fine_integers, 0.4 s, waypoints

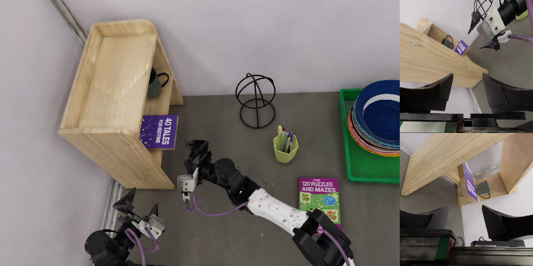R 406 226 236, 40 92 -4, 45 -16 88, 85. L 228 315 306, 93 -33 -17, -35 -63 -69, 76. Camera 2 -14 1154, 45 19 -87, 9 -98 -17
40557,22622,23577,-9741,-19975,-21384,8544,22776,31494,30629,-18778,11769,-18136,7624

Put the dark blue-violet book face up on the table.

43295,26911,23208,-5265,-24174,-23653,6382,22772,31509,30630,-18775,11782,-18126,7572
